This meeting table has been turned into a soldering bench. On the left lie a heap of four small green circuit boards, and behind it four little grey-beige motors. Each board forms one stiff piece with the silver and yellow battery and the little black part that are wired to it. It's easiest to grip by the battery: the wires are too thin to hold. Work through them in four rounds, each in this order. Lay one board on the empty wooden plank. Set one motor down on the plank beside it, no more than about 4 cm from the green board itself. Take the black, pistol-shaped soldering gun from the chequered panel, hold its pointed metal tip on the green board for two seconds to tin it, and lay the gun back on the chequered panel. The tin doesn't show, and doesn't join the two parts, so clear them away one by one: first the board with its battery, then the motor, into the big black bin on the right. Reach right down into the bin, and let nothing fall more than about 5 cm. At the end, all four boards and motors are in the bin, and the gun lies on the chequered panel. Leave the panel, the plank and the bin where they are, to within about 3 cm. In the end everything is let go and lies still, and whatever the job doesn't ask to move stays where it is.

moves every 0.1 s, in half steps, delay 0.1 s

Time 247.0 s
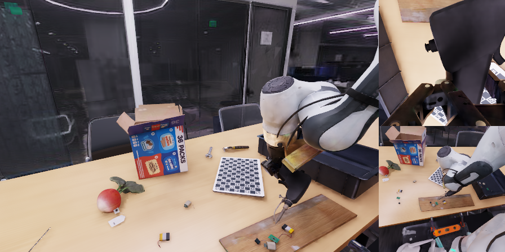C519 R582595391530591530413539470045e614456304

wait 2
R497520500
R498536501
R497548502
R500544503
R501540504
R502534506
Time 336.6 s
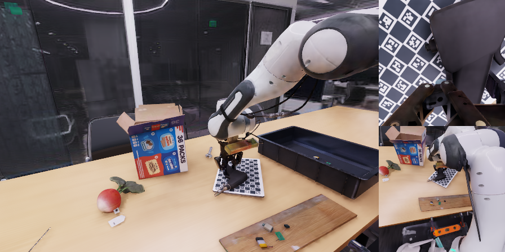C519 R548626437508600497407507464045e581495346

R502498499500502497460
R503498500500502497460
R504498499
R506498501
R506498501
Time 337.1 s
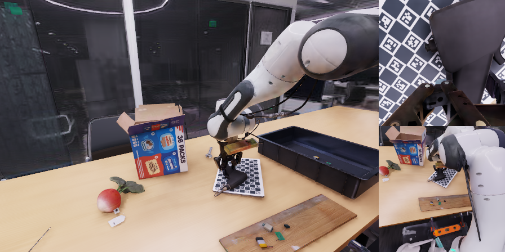C519 R547625437509600498407508464045e580495346

R504498499
R504470499
R503444498
R505414497
R504392492
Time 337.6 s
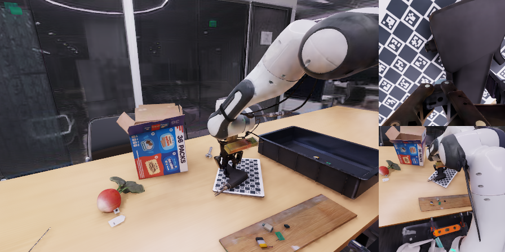C519 R548624437510599498407509465045e580494345

R515384480
R525386470501498502490
R546406451508498497490
R562426435514498492490
R568448420519498489490
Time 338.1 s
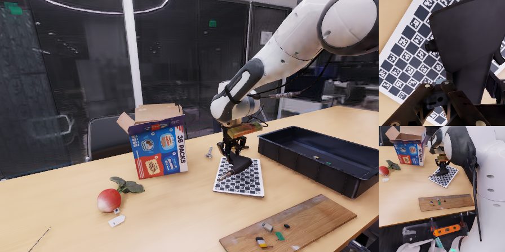C519 R552606437512599501407512465045e584484339

R565464412524498488490
R563472405523496491490
R560474401521496495490
R559474403518496497490
R557470404516496498490
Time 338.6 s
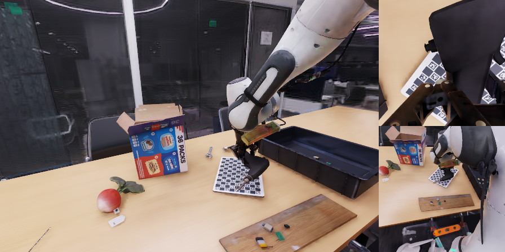C519 R566602424524596513410527467045e589471326

R554470406516496498490
R551470405516496501490
R546470406514496502490
R543470408512496504490
R527472430509496506490
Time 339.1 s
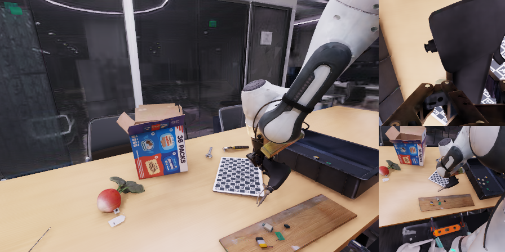C519 R578600409531593522412537469045e597463316

R519474440509496509490
R513474449506496508490
R515476455507496507490
R511476460506496508490
R509476467505496507490
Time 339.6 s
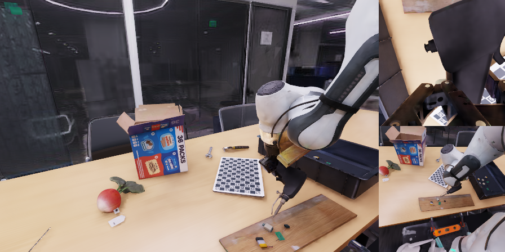C519 R585599399532591526413539470045e607458310

R503476473505496507490
R502476479505496507490
R502478482503498505490
R503478483
R504478485504498502490
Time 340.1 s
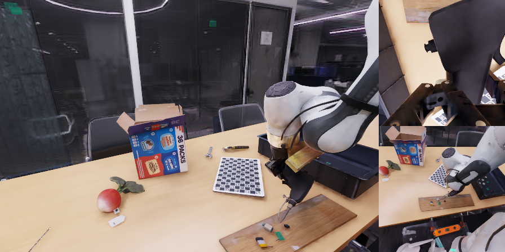C519 R587599394531591528413539470045e612457307

R505476489
R504476495
R500476497
R498476501
R500478503
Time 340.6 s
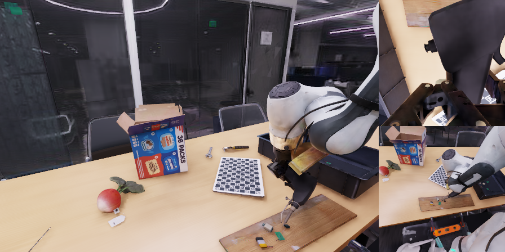C519 R588599392531591529413539471045e614456306

R500478503
R500478503
R500480503
R500486503
R500492500
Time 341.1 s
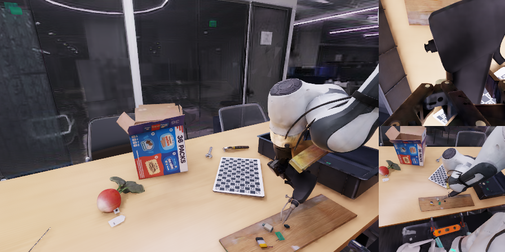C519 R588597392530591530413539471045e616456304

hold
hold
hold
hold
hold
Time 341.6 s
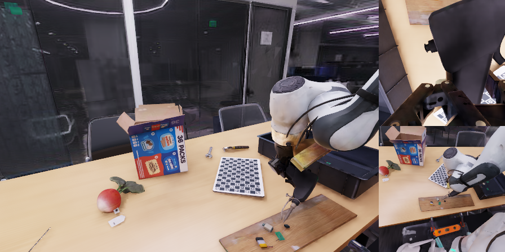C519 R588596392530591530412538471045e618456304

R500502503
R500504503
R500504503
R500504503
R500504503
R498522504
R497538507
R494548509
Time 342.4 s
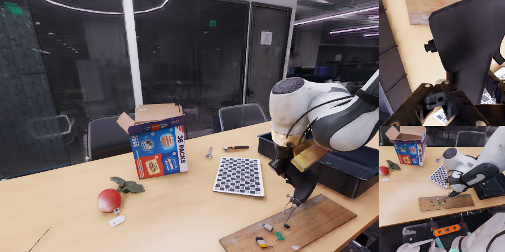C519 R589597392530591529413539470045e617456304

R491544511
R490540514
R489534515
R489528515505502504490
R490526514505502504490
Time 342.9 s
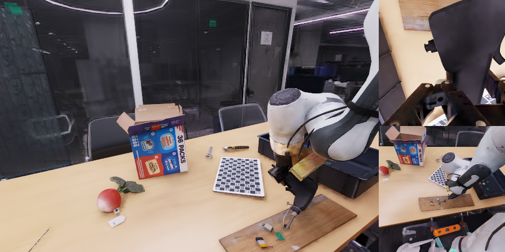C519 R589604391531591528414539469045e610457308

R490522514505502504490
R490520514505502504490
R490520514503502505490
R492518513503502505490
R492514513503502505490
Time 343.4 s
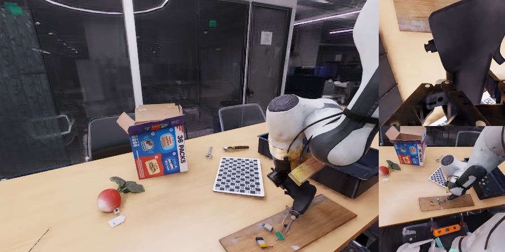C519 R589608391531591528414539469045e606459311

R491508511505502504490
R491504511506502505490
R491502511506502505490
R490502510503502505490
R494502509
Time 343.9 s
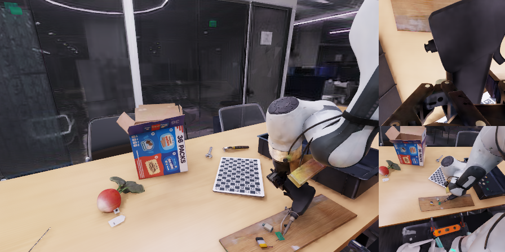C519 R588608392531591529413539469045e605459312

R496502508
R498502504
hold
hold
hold
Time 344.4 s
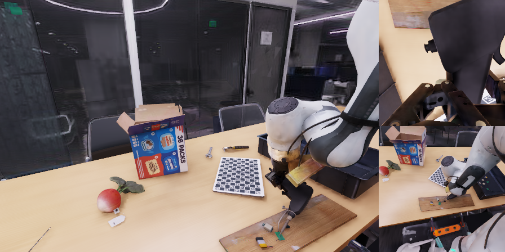C519 R587609393530591530413538470045e604460312

hold
hold
R502502499
hold
R502504499
R502504499
R502504499
R502504499
R502504499
R502504499
R502504499
R500504497
R500504497
R500504497
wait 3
R496496501
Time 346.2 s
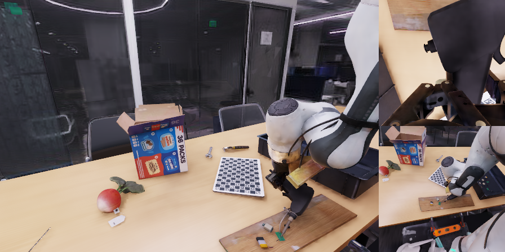C519 R588610393530591529413538470045e603460313

R496496501
R496496501
R496498501
R496498501
R496498501
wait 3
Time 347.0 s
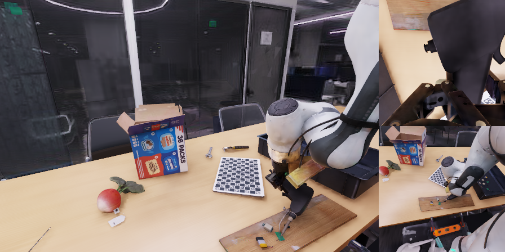C519 R588610393530591529413538470044e603460313

hold
hold
hold
hold
hold
R500472500
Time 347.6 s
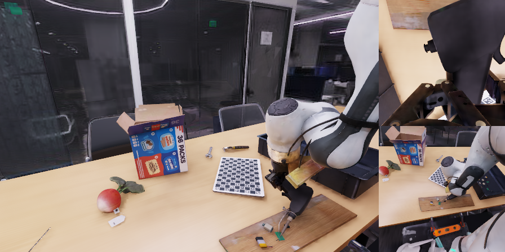C519 R587610393530591529413538470044e603460313

R500444503
R486434522495500503490
R473430538490498507490
R461448556486498508490
R457470567485498506490
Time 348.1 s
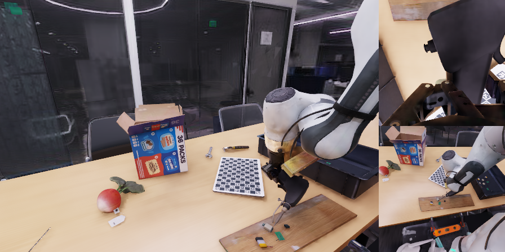C519 R584603397526593527410534471044e606459311

R455492575485496503490
R454510581486496500490
R458524586484496499490
R457532589484496499490
R456534590486498500490
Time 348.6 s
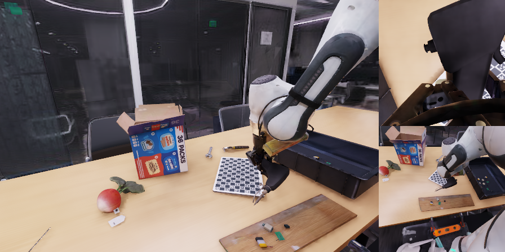C519 R573599409519596520408525469044e600462315

R454536591486498500490
R452536588484498502490
R449536585481498504490
R445540582479498505490
R443542579479498508490
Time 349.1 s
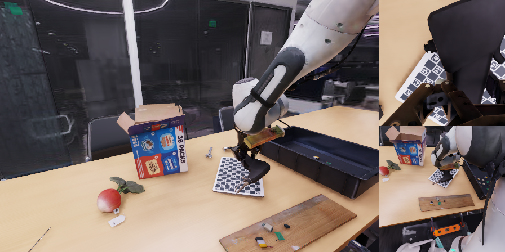C519 R562604423515598513407519469044e590471326

R440552574479498508490
R441558569479498508490
R460550550483498504490
R470558541486498505490
R481562528490496502490
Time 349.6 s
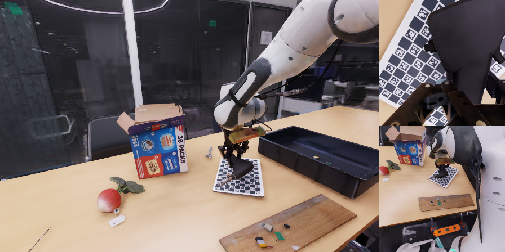C519 R550611434510599504406511468044e584482338

R486562522490496502490
R493552517491498501490
R499546513491498501490
R504542509493498500490
R508538504493498500490
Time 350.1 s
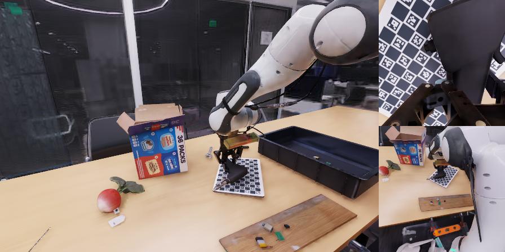C519 R547618437509600502406509468044e582489342

R508536501493498500490
R508534501493498500490
R508532501494498502490
R510532503496498501490
R510530503
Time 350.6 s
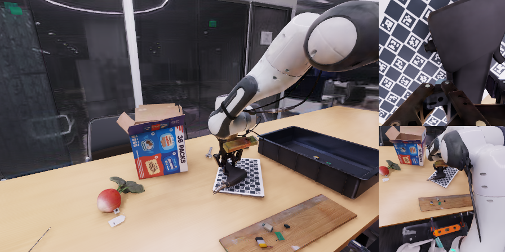C519 R547622437509600501406509468044e581492344

R508526504
R508520504
R508518504
R508516504
R508514504
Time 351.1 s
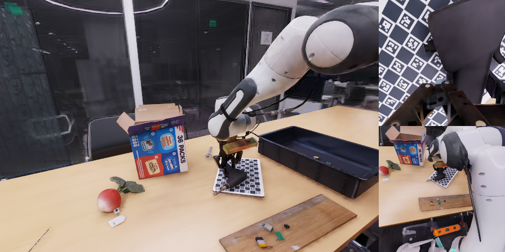C519 R547623436510600500406509468044e581493345

R506514505
R505510504
R502506503
hold
hold
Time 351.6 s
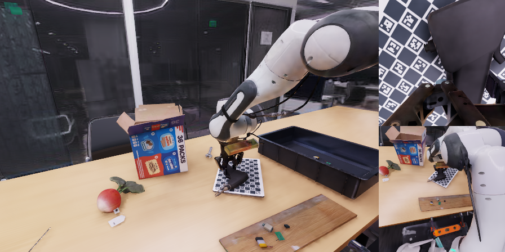C519 R548625437509600499406508467044e581494346

hold
hold
hold
hold
R502498499500500500527
R502498499500500500527
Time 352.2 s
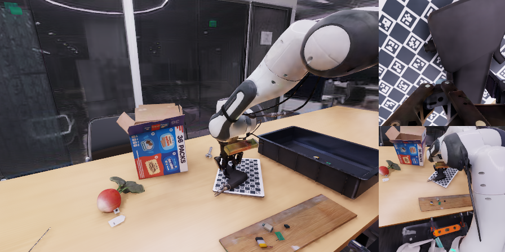C519 R548625437509600499406508466044e581494346

R502498499500500500527
R502498499500500500520
R501472494499500498512
R498446494
R501430477497490500500
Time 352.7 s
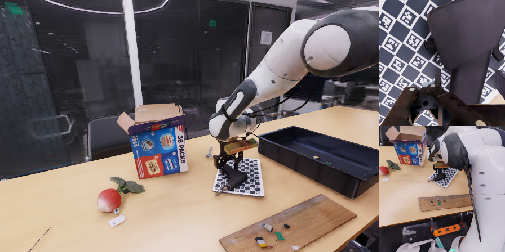C519 R547624438508600500406508467071e582492345

R503424456497480500500
R511434426494464499500
R519448399493454497500
R525462382495452496500
R529470377496452498500
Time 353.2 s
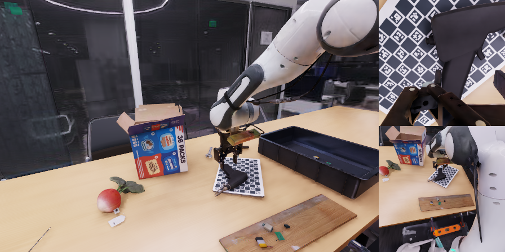C519 R546613433506600500413505451071e585485341

R529476374499454498500
R532480375499458498500
R532484375500460500500
R533486377500460500500
R533486377500456500500
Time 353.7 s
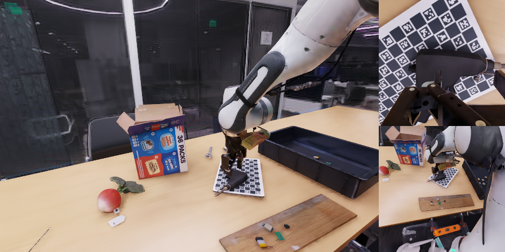C519 R548611414505600499428503430071e590474332

R532486379501454502500
R531486380501452502500
R532486382501452502500
R533484384501452502500
R533484387501452502500
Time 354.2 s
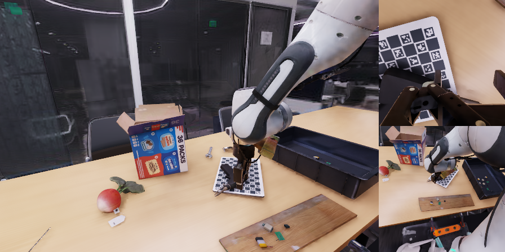C519 R551610393504600499453501412071e597466321

R534484388503452500500
R532484389504452502500
R532484389502452503500
R532484389502452503500
R531484395502452503500
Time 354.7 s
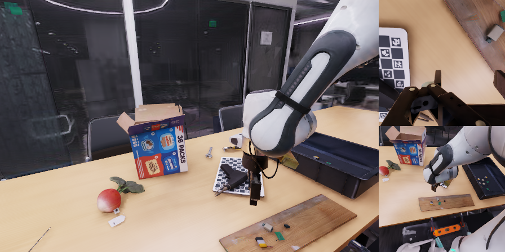C519 R554610376503600499479500402071e601460313

R529484402502458503500
R522484421502466503500
R519484433502472503500
R515484441502476503500
R512486448501480504500
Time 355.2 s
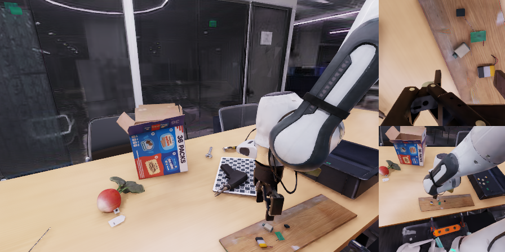C519 R557609361502600499504499400071e607457304

R509488454501482504500
R507488461502486503500
R506488467502488503500
R503490473502492503500
R504490475502492503500
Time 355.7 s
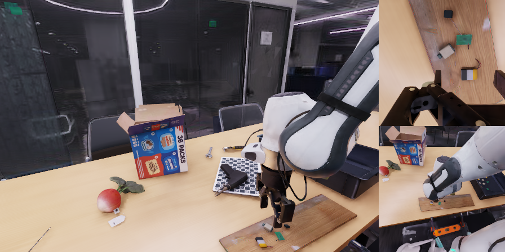C519 R558609355501600499512499401071e609456300

R504490475502492503500
R505490472502490503500
R503490476502492503500
R502490482
R501490487
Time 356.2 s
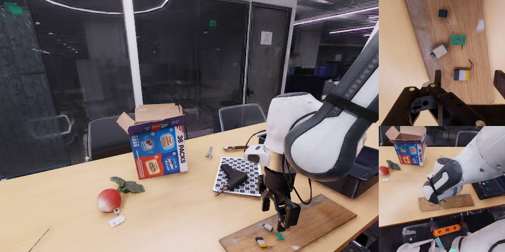C519 R559609352501600499517499401071e610455298

R500492490
R500492490
R501492492
R501494494
R500496497
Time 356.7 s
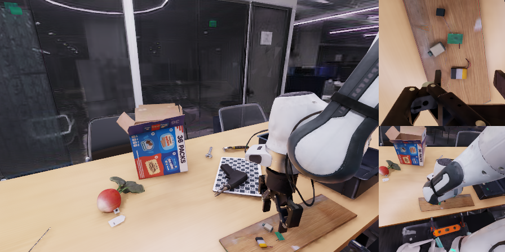C519 R559608351500600500518500402071e611455297

hold
hold
hold
hold
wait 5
R477516499499502498481
